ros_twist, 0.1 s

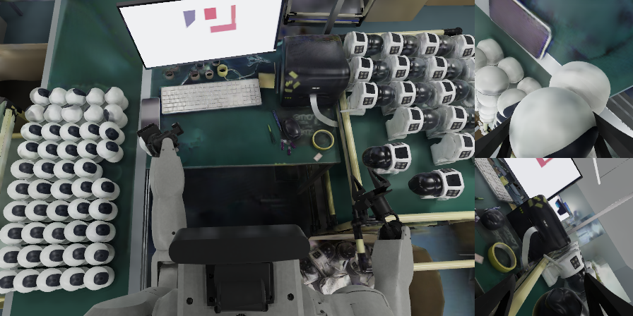R 374 -441 145, 92 38 3, 19 -53 83, 69. L 537 296 100, 35 43 -84, -73 -43 -53, 72. Camera 140 6 1165, 29 -2 -96, -4 -100 1

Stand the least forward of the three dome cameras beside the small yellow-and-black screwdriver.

right_twist: {linear: {x: 0.035, y: 0.103, z: -0.047}, angular: {x: 0.90, y: 0.28, z: 0.28}}
right_gripper: {position: 0.062}
left_twist: {linear: {x: 0.038, y: -0.270, z: 0.004}, angular: {x: 0.01, y: -0.02, z: -0.84}}
left_gripper: {position: 0.031}
